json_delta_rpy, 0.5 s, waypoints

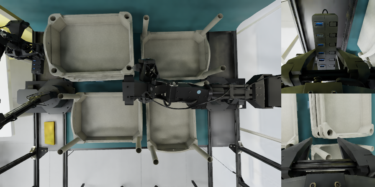R 69 13 311, 34 53 -78, 92 -2 39, 58. L 200 514 118, -11 -1 -99, 3 -100 0, 47. Camera -14 5 857, 3 -3 -100, -2 -100 3

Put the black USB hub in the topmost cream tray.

{"left": {"position": {"x": 19.2, "y": -51.4, "z": 169.8}, "rotation": {"roll": 0.8, "pitch": -6.2, "yaw": 0.3}, "grip": 0.04}}
